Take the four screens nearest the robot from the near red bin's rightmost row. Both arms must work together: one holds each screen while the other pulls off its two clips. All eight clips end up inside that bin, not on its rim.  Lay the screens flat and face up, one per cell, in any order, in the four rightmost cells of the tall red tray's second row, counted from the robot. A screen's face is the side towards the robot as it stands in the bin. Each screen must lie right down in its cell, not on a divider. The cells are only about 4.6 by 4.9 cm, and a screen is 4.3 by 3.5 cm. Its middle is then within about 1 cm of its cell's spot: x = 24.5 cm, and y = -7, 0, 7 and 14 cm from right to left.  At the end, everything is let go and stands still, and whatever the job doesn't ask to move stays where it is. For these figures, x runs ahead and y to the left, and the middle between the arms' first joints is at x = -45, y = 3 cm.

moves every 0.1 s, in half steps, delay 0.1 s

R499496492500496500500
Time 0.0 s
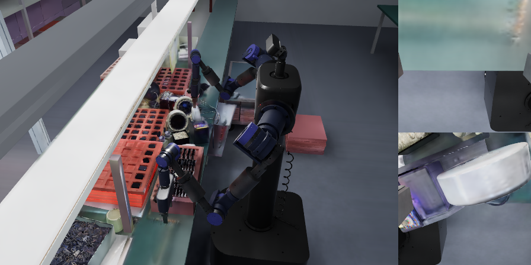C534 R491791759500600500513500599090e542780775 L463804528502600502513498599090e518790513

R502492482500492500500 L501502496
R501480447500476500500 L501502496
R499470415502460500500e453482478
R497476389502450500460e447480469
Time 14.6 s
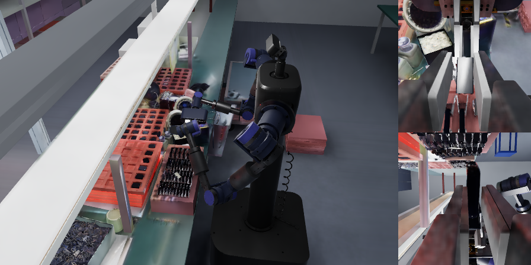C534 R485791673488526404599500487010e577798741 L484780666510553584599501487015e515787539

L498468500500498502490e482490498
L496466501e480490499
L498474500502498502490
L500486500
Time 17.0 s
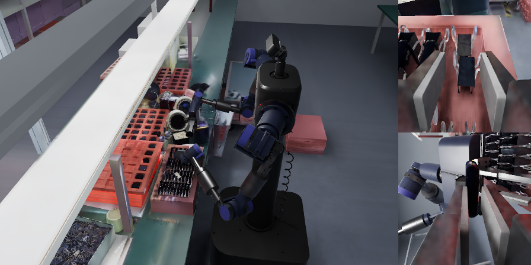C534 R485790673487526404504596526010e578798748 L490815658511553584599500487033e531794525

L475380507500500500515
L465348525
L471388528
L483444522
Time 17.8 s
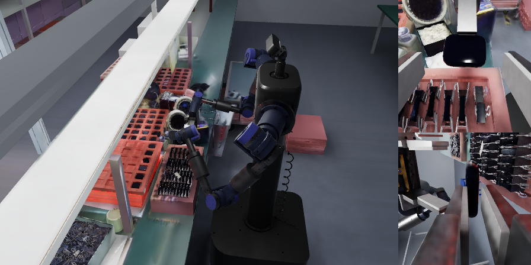C534 R485790673487526404503596526010e578798748 L483785662511553584599500487057e517788534

hold
L501502506
L501506510
L505514524500504502500
L507520535
L506518531500502500500
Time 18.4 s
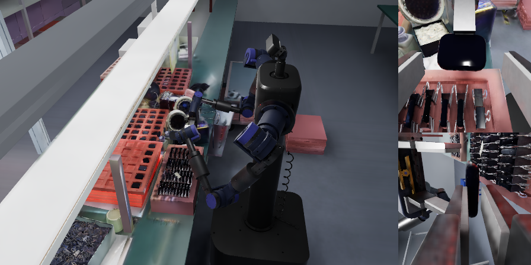C534 R485790673487526404503596526010e578798748 L485789667513553584599500485057e517788536

L507514525500504500500
L504506514
L501500504
L500500502500500500480e493498491
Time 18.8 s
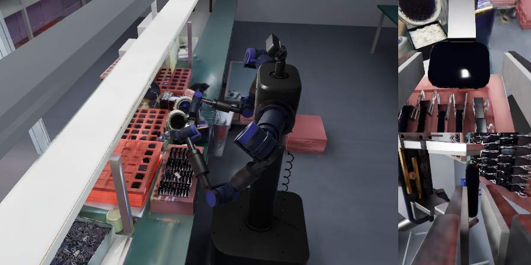C534 R485790673487526404503596526010e578798748 L485791670514553584599500484057e517788539

L500500500500500500479e493498491
L502498500500500500493
L500500500500500500493
L500502500500500500493
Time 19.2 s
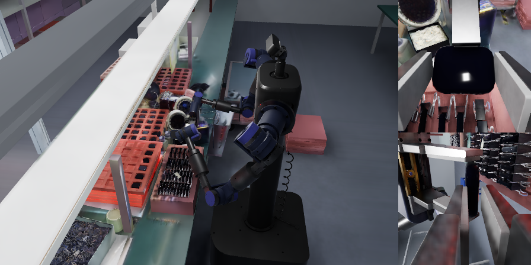C534 R486790673488526404503597526010e578798749 L485790670513553584599501484044e516787538

hold
hold
R500500500500500500514
R500500500500500500513
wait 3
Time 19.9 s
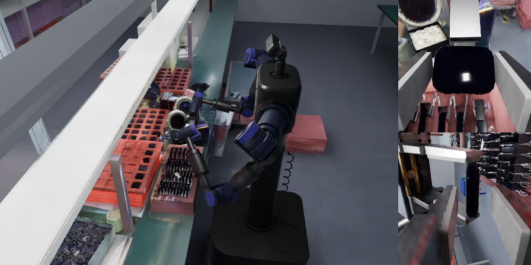C534 R486790673488526404503597526023e578798749 L485791670514553584599501484044e516787538

hold
R501498508
R502496516
R505492534
R507488550 L498498500
R505492534 L481502494500490500490
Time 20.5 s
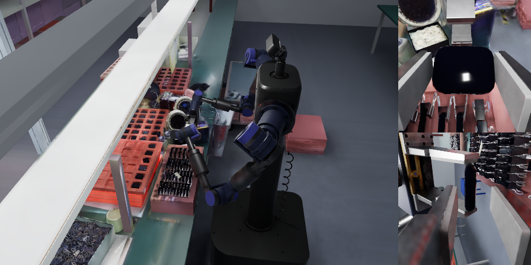C534 R486789678488526404503597526023e578798751 L485791670514553584599501484044e517788538

R502498512 L464504489498480498490
L433510479493462495504e513508488
L403512469493446495500e520510495
R499502496504496503500 L390514464491440495490
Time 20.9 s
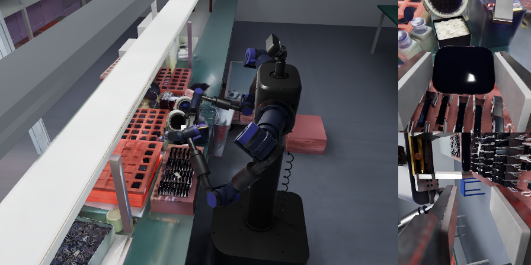C534 R486788681487526404503596526023e576797754 L471792666492556582599497512044e520789539

R499504494509490507500 L384516463489436493490
R498514484525470519500 L384514463491436495504
R497524476538454529500 L384514461491436495500
R493526475547446536500 L384514461489436493490e474478544
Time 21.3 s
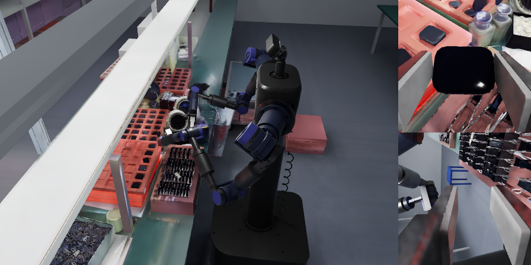C534 R487791678503542409483590541023e563793756 L445796657457563564580494559044e523789546

R492528471554438541500 L384512463489436493490e452466545
R490526471554436543500 L380508462489436495504
R490526471552438543500 L379510458489436495500
R490528469554438541492 L395508468489444495490e431436556
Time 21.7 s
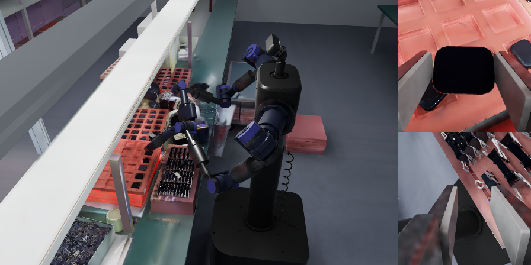C534 R486797672520574436441561553023e538784755 L422800649438570536546495589044e517782556

R490526469554438541492 L405510470491448495490e421426545
R490524469552438541500 L435516479494466499504
R490526469552440541500 L466524490496484499500
R491524475541454533500e466470430 L485526496498494500490
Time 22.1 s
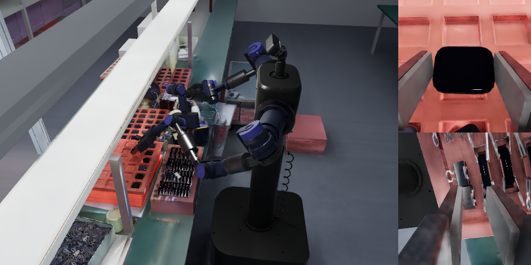C534 R484805665509599486404513527016e518771742 L405805643433573510514499599044e505771565

R493524481530466524500e490490443 L496520501e479494483
R498528488516482512500 L500512498500500500504e475492477
R501534496504494501500 L497504496
R498524500 L498500500500500500490
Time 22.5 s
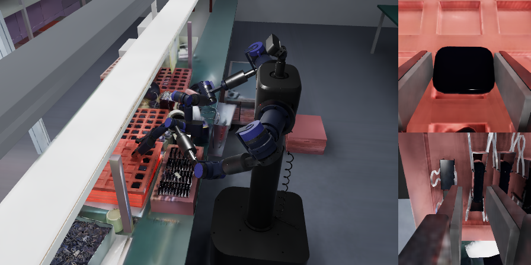C534 R483810662500600500401500511016e516769734 L405808644433573510514499599044e503769564

R500514500
R500506500e513512492 L500500500500500500504e485492490
Re511510492 Le485492490
L498498498498500500490
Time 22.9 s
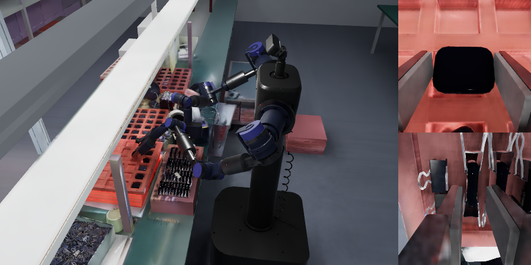C534 R483813663499600501401499512016e517770734 L405808645433573510514499599044e502769563

hold
L500500500500500500504
hold
L500502500500500500490
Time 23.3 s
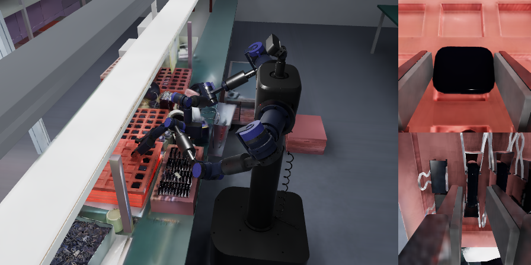C534 R483813663499600501401499512016e517770733 L405808645433573510514499599044e501769563

hold
L500500500500500500504
hold
L500500500500500500490
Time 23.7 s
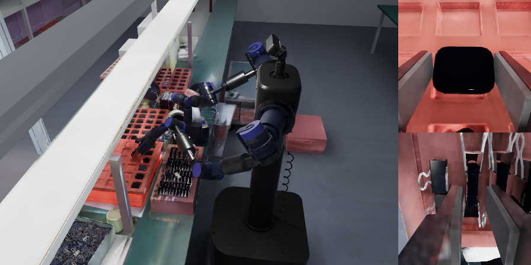C534 R483813663499600501401499512016e517770733 L405808645433573510514499599044e501768563

hold
L497500496500500500504
R500500500500502502500 L495500495
R500506500 L495506495500500500490
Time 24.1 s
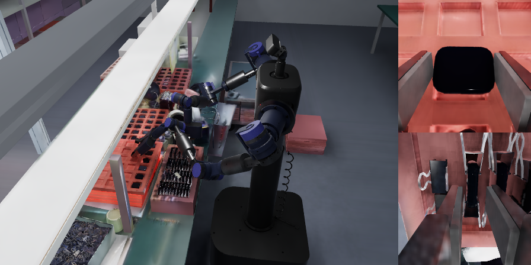C534 R483813663499600501401499512016e517771733 L405808644433573510514499599044e501768562

R500512500 L495512495e484494484
R500516500e515514492 L496516497500500500504e484492484
R500518500e517516492 L497518496
R502518498 L500516500500500500490
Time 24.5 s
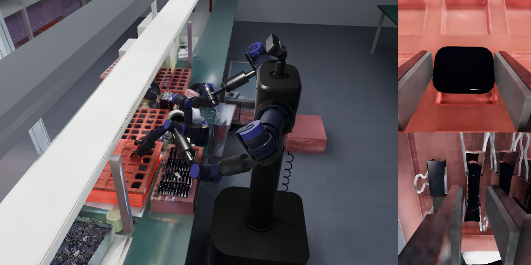C534 R483815663499600501401499512016e519772733 L404810643433573510514499599044e499768560

R500516500 L500514500
R500510500 L500506500500500500504
R500506500 Le485492490
L500500500500500500514e485490490
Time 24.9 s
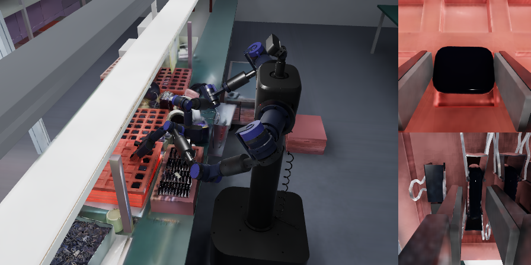C534 R483818663499600501401499512016e520774733 L404812644433573510514499599044e499768560

L498502498500500500509
hold
hold
hold
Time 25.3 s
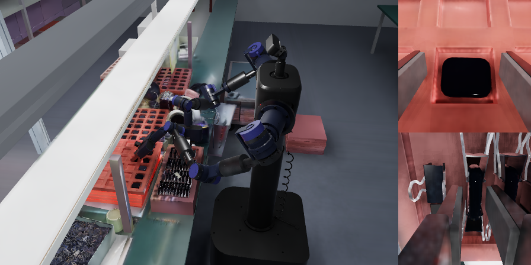C534 R483818663499600501401499512016e520774733 L404813644433573510514499599053e497767559

R500500500500502500484 L500500498
R500500500500502500484 L500500500
R500498500500500500490 L506484499
R500498502500500500490 L512468498
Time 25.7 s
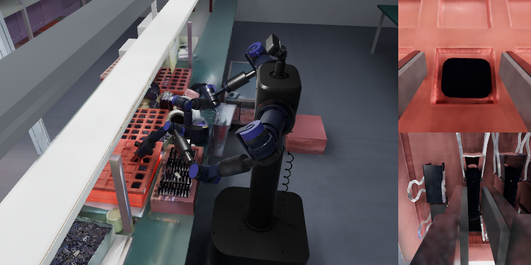C534 R483818663499600501401499513010e520774733 L404812644433573510514499599053e497767558

R500476500500500500490e502500486 L527452494500508500500
R500454500e495494478 L539440489500514502500e486508455
R500438500496500499490 L561444476503530506500e494530410
R500430502492500501491 L582452465503548508500
